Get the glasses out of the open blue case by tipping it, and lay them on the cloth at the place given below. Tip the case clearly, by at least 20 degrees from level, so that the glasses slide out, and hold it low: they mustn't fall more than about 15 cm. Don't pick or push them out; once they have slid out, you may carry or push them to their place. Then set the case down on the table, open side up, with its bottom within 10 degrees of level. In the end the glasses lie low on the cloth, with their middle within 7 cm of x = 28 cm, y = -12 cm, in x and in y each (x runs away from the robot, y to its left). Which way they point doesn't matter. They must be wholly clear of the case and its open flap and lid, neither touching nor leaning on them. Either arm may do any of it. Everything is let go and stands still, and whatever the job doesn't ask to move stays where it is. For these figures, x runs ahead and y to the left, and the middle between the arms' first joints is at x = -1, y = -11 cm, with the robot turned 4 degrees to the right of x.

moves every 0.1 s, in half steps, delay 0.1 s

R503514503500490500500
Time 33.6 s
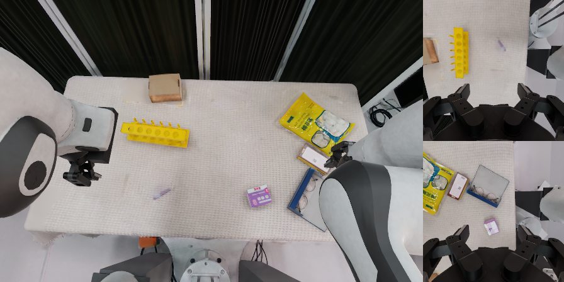C570 R568638271502600496489496401085e555550156 L440631286500600505493505400085e431550165

R509526508500482500500
R514550512501468502500
R520572517501458502500
R524590517498450501500
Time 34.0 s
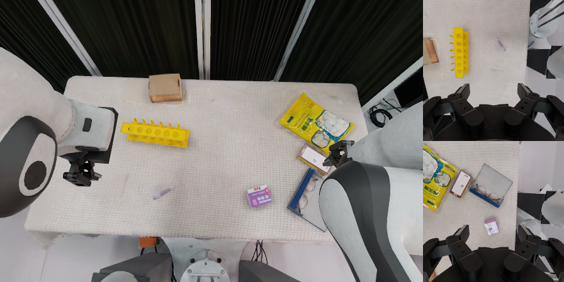C570 R569640272501600498500498400085e556549158 L440631286500600505493505400085e431550165

R525596519497446499500
R523598518496446499500
R523596518496446499500
R523594518497446499500
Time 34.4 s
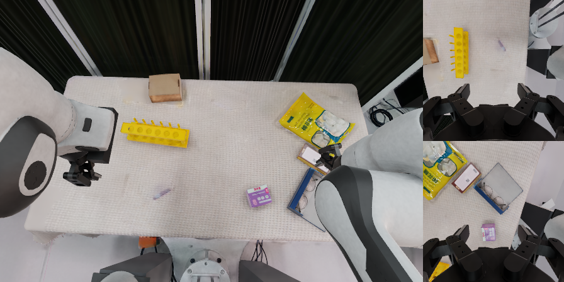C570 R573654276500600499529499404085e560546166 L440631286500600505493505400085e431550165

R522594516497446499500
R519594515497444499500
R519594513497444499500
R516594512497444499500
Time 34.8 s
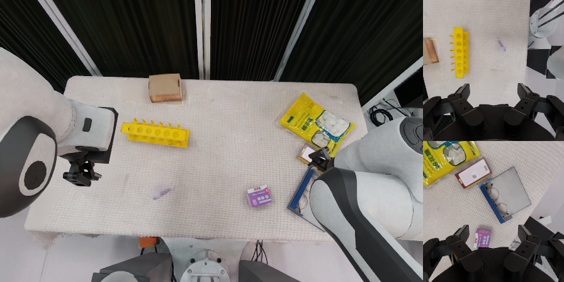C570 R575664278500600500551500414085e562544175 L440631286500600505493505400085e431550165

R516592510497448499500
R512572505497460499500
R511566503497466497500
R509556501499468496500
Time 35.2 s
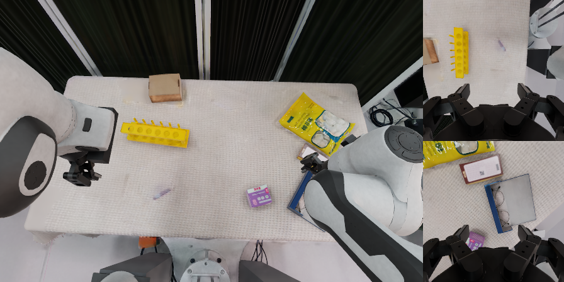C570 R577674280499600500568501426085e564542185 L440631286500600505493505400085e431550165

R507552502499470498500
R506548498499474498500
R505542496497480499500
R505538496497482499500
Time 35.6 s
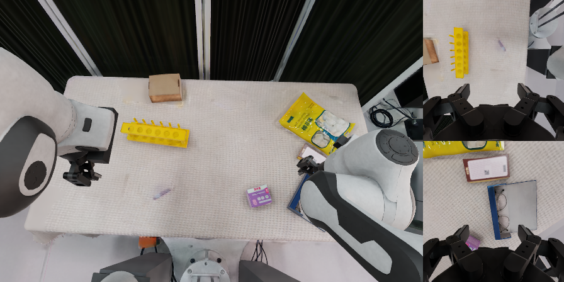C570 R577679280500600501576501435085e565542190 L440631286500600505493505400085e431550165

R503534497497484499500
R503534497497484499500
R503534497499484498500
R503534497500484500500
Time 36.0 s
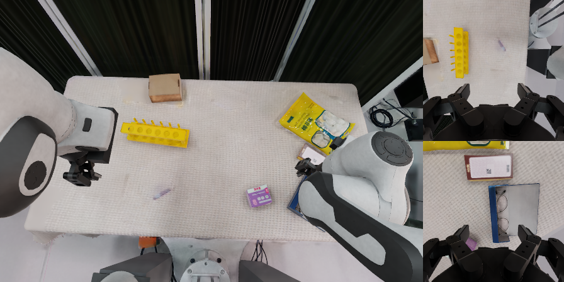C570 R578682281500600501580500440085e565542194 L440631286500600505493505400085e431550165

R503530497498488501500
R503524495498492501500
R501520496
R499516496
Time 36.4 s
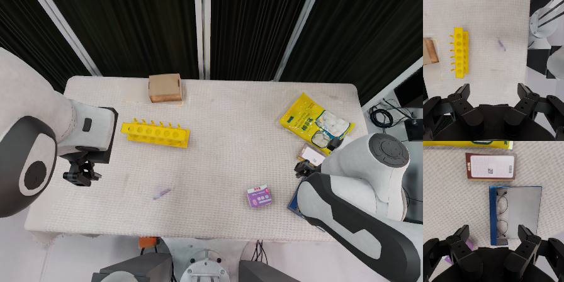C570 R578684281500600501582500443085e565542196 L440631286500600505493505400085e431550165

R499514496
R499514496
R499514496
R499512496
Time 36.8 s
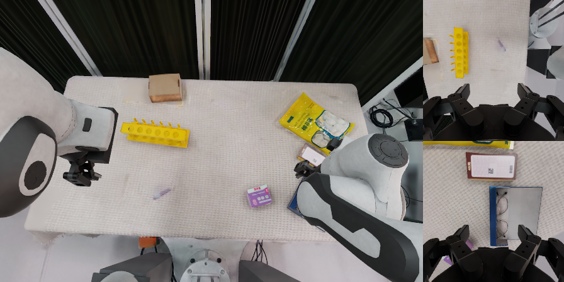C570 R578685280500600500583500444085e565542197 L440631286500600505493505400085e431550165

R497508497
hold
hold
R498496501
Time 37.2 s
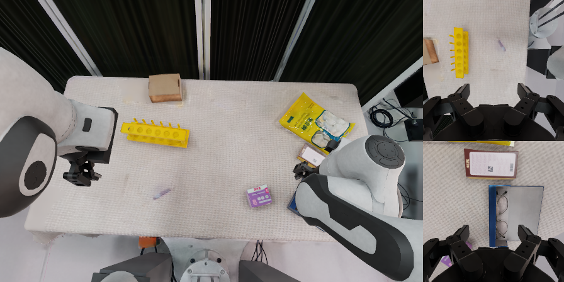C570 R578686280500600500583500444085e565542198 L440631286500600505493505400085e431550165

R498496501
R500496500
R500496500
R500496500
R500496500
R500496500
R500496500
R500496500
R500496500
R500496500
R500496500
R500496500
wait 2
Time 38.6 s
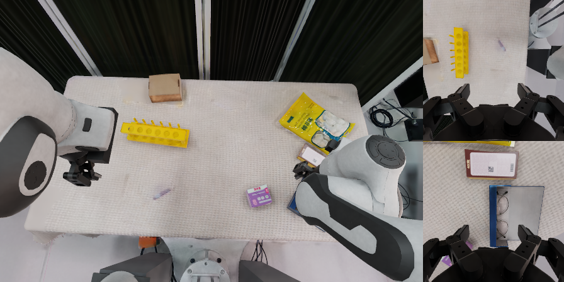C570 R578686281500600500583500444085e565542198 L440631286500600505493505400085e431550165

hold
hold
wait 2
R499516496498500501460
R497532497497500499460
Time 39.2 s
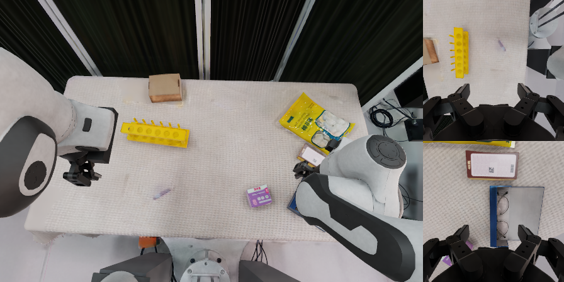C570 R578686281500600501583501444083e565542198 L440631286500600505493505400085e431550165

R497544499499500498460
R499552503499500498468
R499556504499500498483
R500554506497498497494
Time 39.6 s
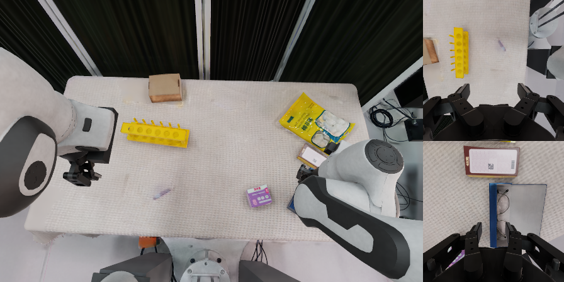C570 R577690279499600501583502444036e564542202 L440631286500600505493505400085e431550165

R501548508
R501544510
R502540512
R502534514
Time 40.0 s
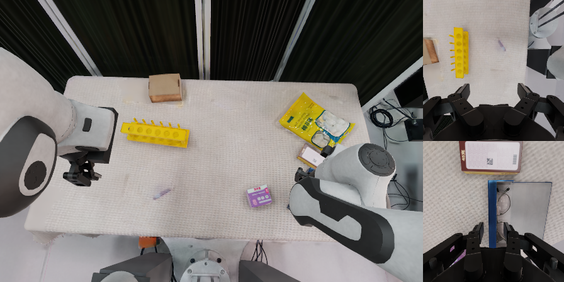C570 R577694279499600500583501444036e564543206 L440631286500600505493505400085e431550165

R502532514
R502530514
R500526515
R500522515
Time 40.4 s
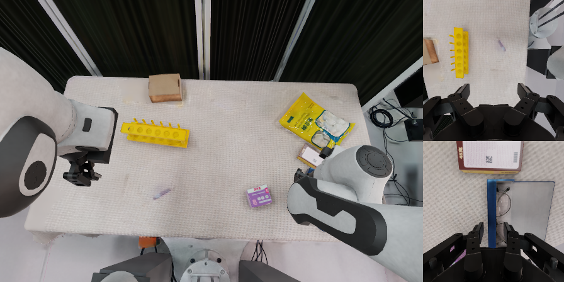C570 R577696278499600500583501444036e564544208 L440631286500600505493505400085e431550165

R500520515
R500518515
R501518516
R500518515
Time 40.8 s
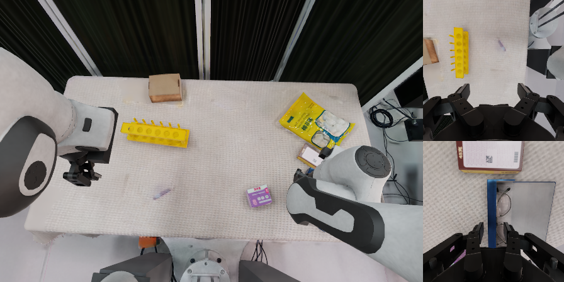C570 R577696279499600501583501445036e563544211 L440631286500600505493505400085e431550165

R501514510
R502510506
R501504504
hold
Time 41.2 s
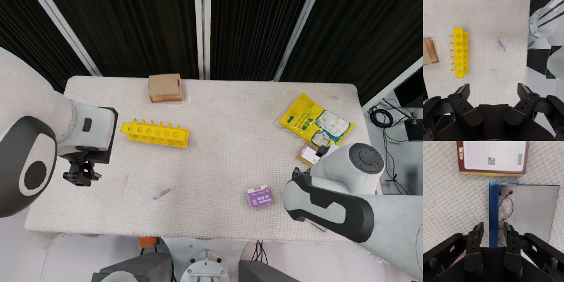C570 R578699281501600499584499445036e562545214 L440631286500600505493505400085e431550165

R499494498
R499494498
R499494496
R499494496
R499494496
R499494496
R499494496
R499494496
R499494496
R499496496
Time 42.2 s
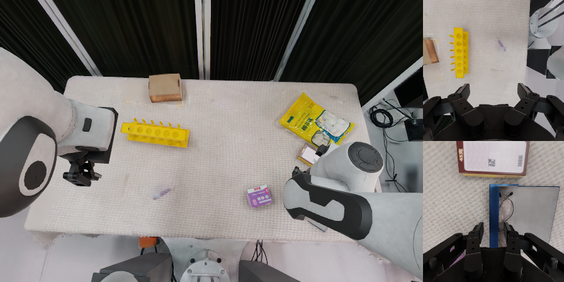C570 R578698281501600500584499445036e562545214 L440631286500600505493505400085e431550165

R498498494
R499500492
R500500494
R501500496
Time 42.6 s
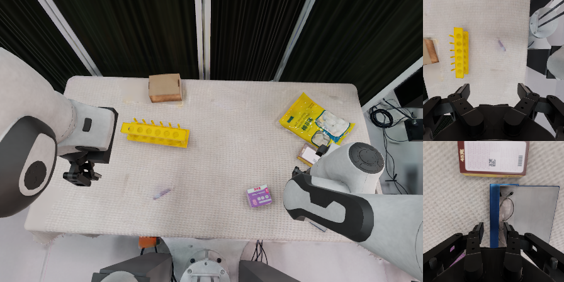C570 R577698280500600500583500445036e563545213 L440631286500600505493505400085e431550165

hold
hold
hold
R502500499500500500464
R500500500500500500464
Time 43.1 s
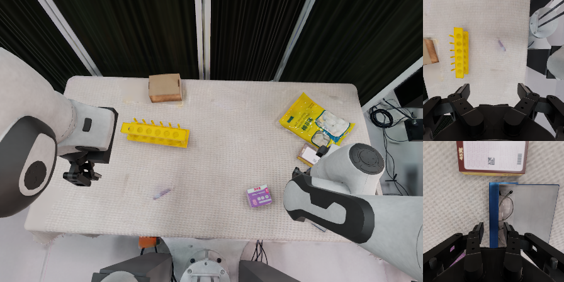C570 R577698280500600500583500445027e563545213 L440631286500600505493505400085e431550165

R500500500500500500466
R500500500500500500481
R500500500500500500484
R501500502500500500484
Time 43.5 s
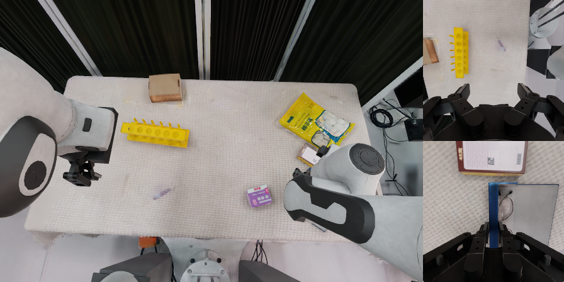C570 R577698280500600500583500444017e563544211 L440631286500600505493505400085e431550165

R501500502500500500484
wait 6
R501484502
R501468502
R500438500
R500410500
R485394507502504499490
R469386514502510499490
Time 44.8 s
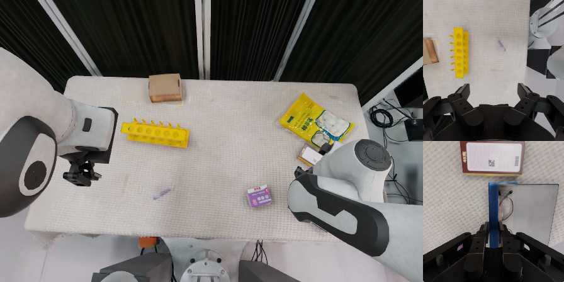C570 R576690280499600499582500443017e564543203 L440631286500600505493505400085e431550165

R443414520501518497490
R426446526501522496490
R436476523498518494490
R428498525496520495490
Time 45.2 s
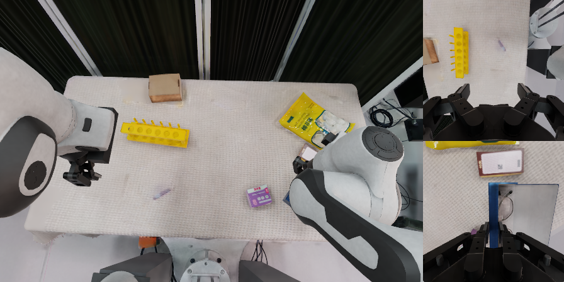C570 R567678283498600502576503435017e564542191 L440631286500600505493505400085e431550165

R421506530494522496490
R429508529495520497490
R421510534495522497490
R414512538496524499490
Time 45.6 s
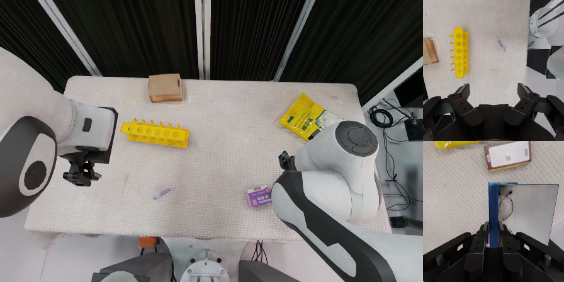C570 R557677286500600503568502427017e562542192 L440631286500600505493505400085e431550165

R424514537494522500490
R416514540494522500490
R412516541494524500490
R421516536494522500490
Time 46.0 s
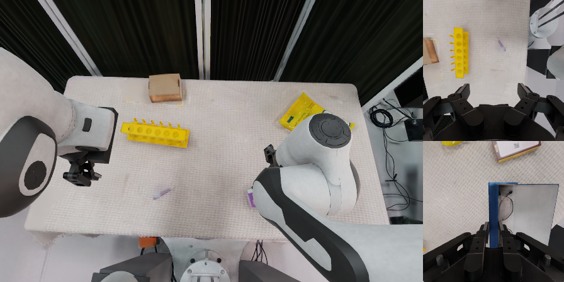C570 R547676290500600503558502419017e559542196 L440631286500600505493505400085e431550165

R415516538494522500490
R409516538494524500490
R419516535494522500490
R411516537494522500490
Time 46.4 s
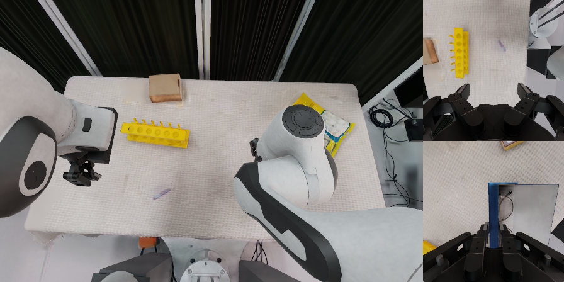C570 R534676294500600502547502412017e556542202 L440631286500600505493505400085e431550165

R407516538494524500490
R417516535494522500490
R411518537494522500490
R407518538494524500490
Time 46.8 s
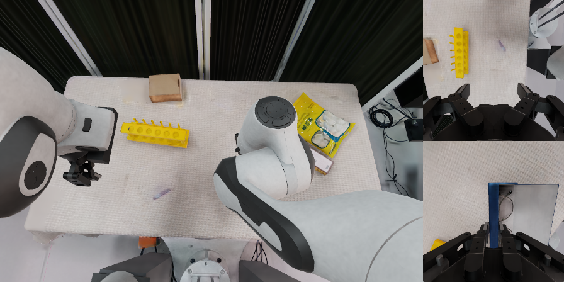C570 R523676298500600502536502407017e553543207 L440631286500600505493505400085e431550165

R416518533496522499490
R410518535496524499490
R410520535495524497490
R418520533495520497490
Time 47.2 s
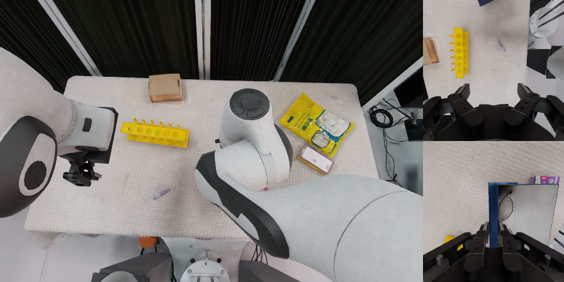C570 R512676301499600502523502403017e550545212 L440631286500600505493505400085e431550165

R426530532495518497490
R440540528495516497490
R451544524495514497490
R459544522496512495490
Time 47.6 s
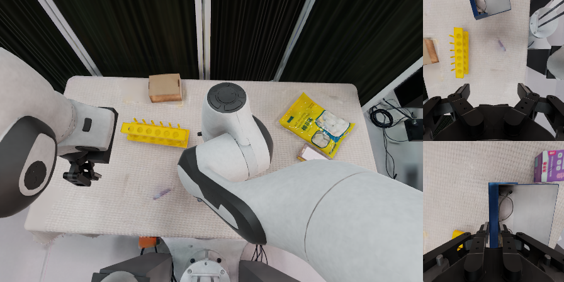C570 R504678304498600501515501401017e547547217 L440631286500600505493505400085e431550165

R465538522497508497490
R473536519499506496490
R480536517501506496490
R483536514501506496490
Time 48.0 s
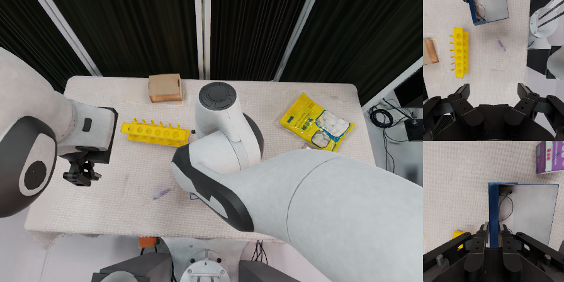C570 R502681305499600499510499401017e545548221 L440631286500600505493505400085e431550165

R485538513
R486538515503504497490
R486536515
R486530515
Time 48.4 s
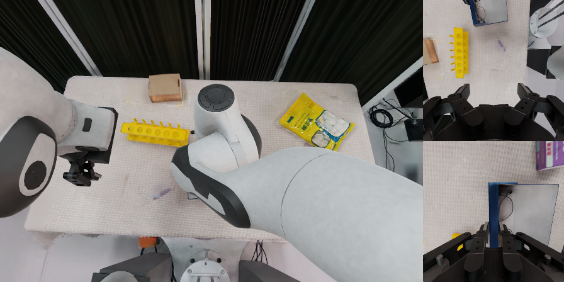C570 R501684305498600499507499400017e545549223 L440631286500600505493505400085e431550165

R488526514
R488520514
R490518514
R490518514
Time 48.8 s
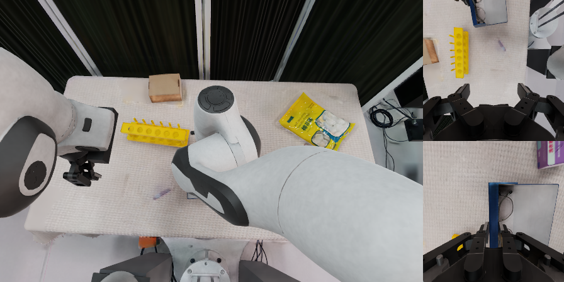C570 R501685305498600499506499400017e544550224 L440631286500600505493505400085e431550165

R490518514
R489518512
R493516511
R498510507
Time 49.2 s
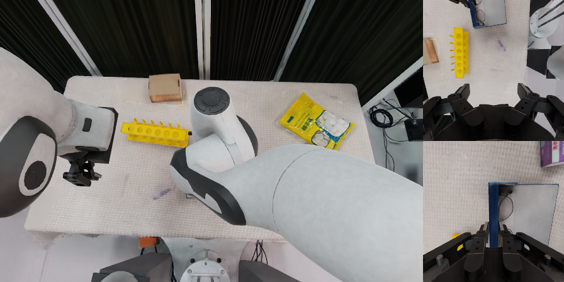C570 R499687306500600500507500400017e543551225 L440631286500600505493505400085e431550165

R502502506
R505496503
R504494499
R503494497
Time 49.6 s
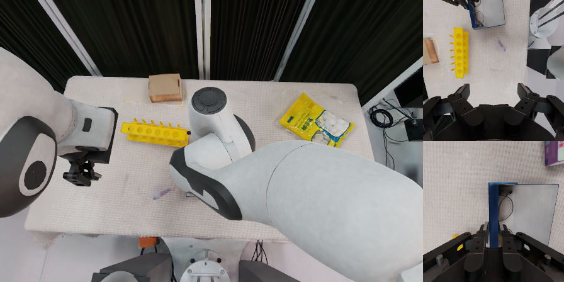C570 R500688307500600500507500400017e543551226 L440631286500600505493505400085e431550165

R501494496
R501494496
R501494496
R501494496
R501494496
R501494496
R502496493
R502498493
R502500493
